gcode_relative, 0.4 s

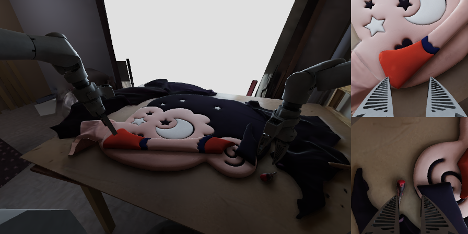R 228 -388 101, -4 4 -100, 86 51 -1, 57. L 357 350 162, 16 -17 -97, -73 -69 0, 97. Base. Camera -229 23 570, 86 0 -50, 0 -100 0

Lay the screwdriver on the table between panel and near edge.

T1 G91 G1 X-42.0 Y-0.6 Z-12.2 A6.5 B2.8 C-7.0 S58.0
T2 G91 G1 X0.0 Y0.0 Z0.0 A0.0 B0.0 C0.0 S98.3
M100 (base) 0.2 0.1 0.0
